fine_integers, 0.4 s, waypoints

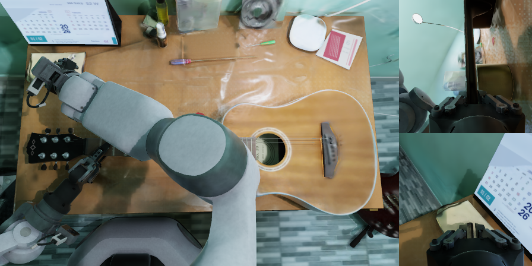R 630 170 43, 51 53 -67, 81 -56 17, 16. L 413 -4 90, 77 -64 -1, -1 1 -100, 20. Camera 299 -193 869, 18 -4 -98, -1 -100 4
62961,16980,4291,-23311,-13288,-11378,1565,41274,-412,8992,-8017,17100,-16931,2027

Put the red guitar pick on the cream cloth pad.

62338,16020,7682,-23632,-13299,-10860,1628,41273,-420,8990,-8027,17103,-16935,0
